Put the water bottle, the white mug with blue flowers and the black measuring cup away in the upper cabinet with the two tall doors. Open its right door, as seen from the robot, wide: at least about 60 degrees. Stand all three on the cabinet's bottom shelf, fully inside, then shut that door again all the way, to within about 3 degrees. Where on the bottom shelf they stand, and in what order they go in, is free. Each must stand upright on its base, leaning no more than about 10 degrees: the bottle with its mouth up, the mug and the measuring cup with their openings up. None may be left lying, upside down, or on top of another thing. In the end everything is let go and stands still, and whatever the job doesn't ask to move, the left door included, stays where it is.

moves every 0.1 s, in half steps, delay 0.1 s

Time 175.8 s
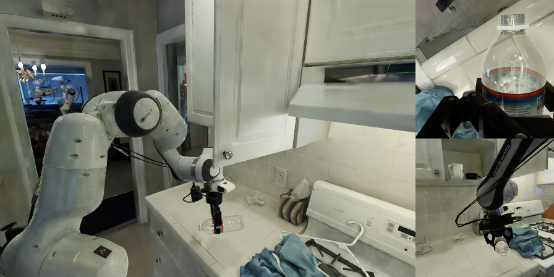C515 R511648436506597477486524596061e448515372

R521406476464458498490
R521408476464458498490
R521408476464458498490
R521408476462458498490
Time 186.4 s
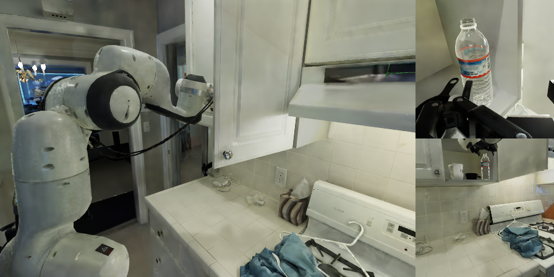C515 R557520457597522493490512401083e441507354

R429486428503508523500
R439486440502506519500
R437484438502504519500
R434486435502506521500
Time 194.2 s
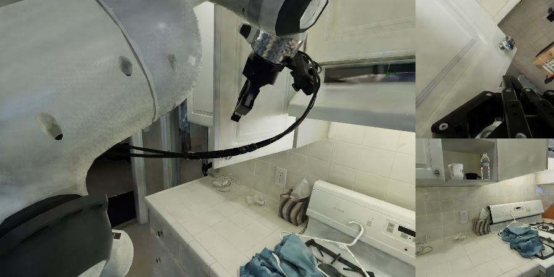C515 R518520382470582549475543413000e456521288

R470502565503502496500
R463506570507504497500
R458508573509506496500
R455508570511506494500
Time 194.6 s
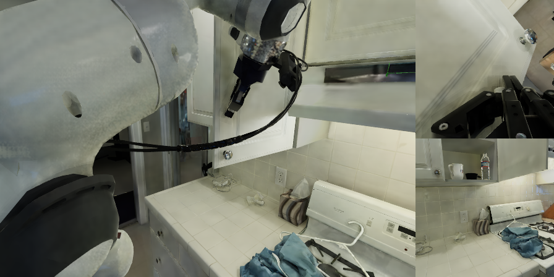C515 R515519392472582550475544414000e456520290

R449510577514506493500
R446510581516508491500
R444510580516508491500
R446512581518508492500
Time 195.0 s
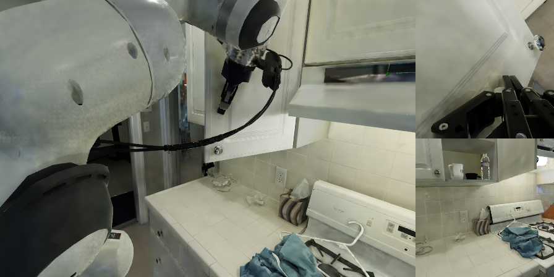C515 R510519404477580555475550417000e454519290

R448512583519508490500
R450512582519508490500
R454512582517510487500
R460512584515510487500
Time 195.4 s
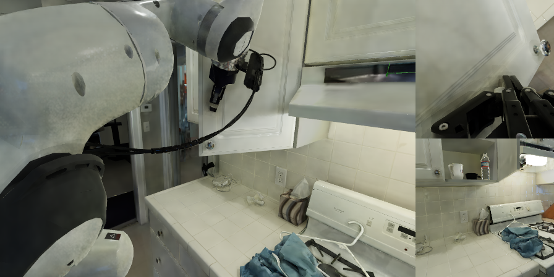C515 R505519419484577562475558422000e452518290

R467512581513510484500
R476514585512510482500
R483516588510512482500
R490516588508512479500
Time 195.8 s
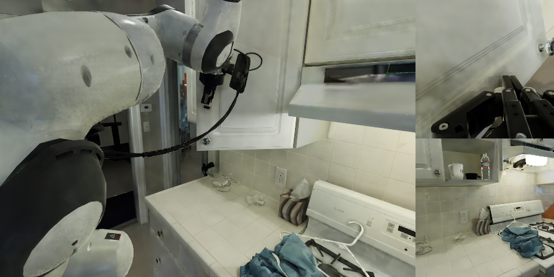C515 R500518432490572568476565428000e451517292

R497516591507512477500
R501516594507512477500
R503516593507512477500
R509514594505512477500
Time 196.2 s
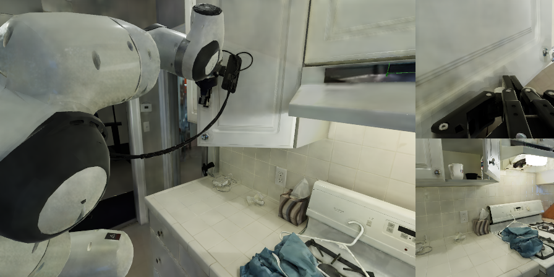C515 R500518446500569572478571433000e449513298

R513514593505514475500
R516512591505514475500
R521508592503514474500
R527506594503514474500
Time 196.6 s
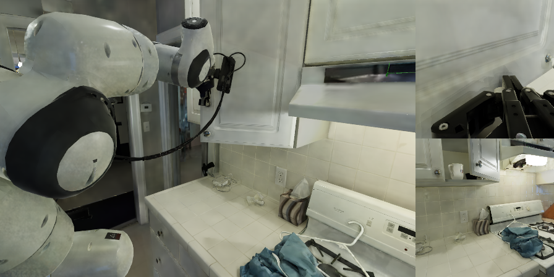C515 R502519460511566574482575436000e447509308

R534502591501514474500
R542500593502514472500
R546500593500514471500
R550500592500516471500
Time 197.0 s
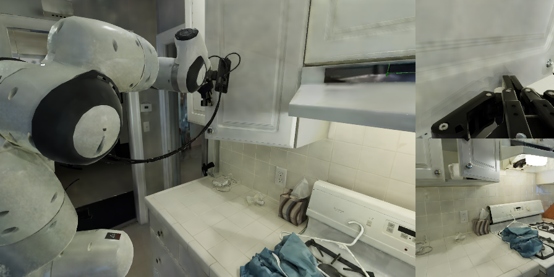C515 R505520473522563575487578439000e445505320

R559500590498516471500
R567500588498518471500
R569500582498516473500
R573500583497516475500
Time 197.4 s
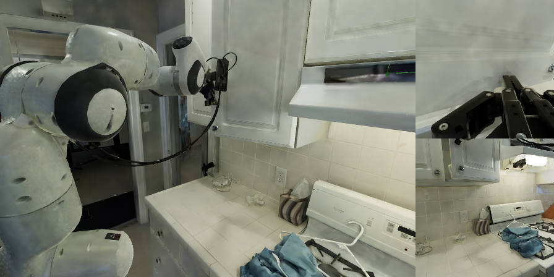C515 R511520486534559573492579439000e442504334

R573498579499514477500
R563498562498512481500
R558498553499510485500
R552498546500508490500
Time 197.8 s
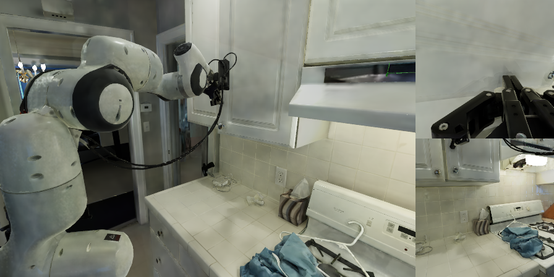C515 R518520497543557570497579438000e441505348

R548496537501506494500
R545496530501502494500
R542498525
R539500520
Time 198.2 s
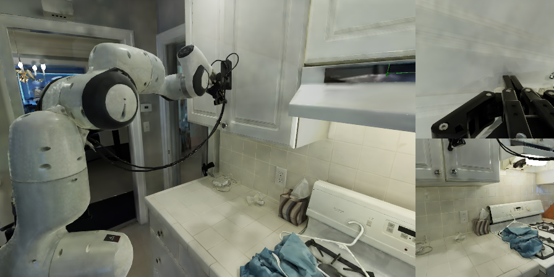C515 R523520502546556569496579439000e440507356

R535500518
R530502514
R528502512
R526502512
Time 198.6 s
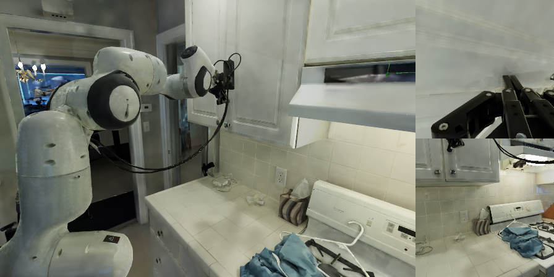C515 R526520505546555570497579439000e440508360

R526502512
R523504509
R518506504
R514506501
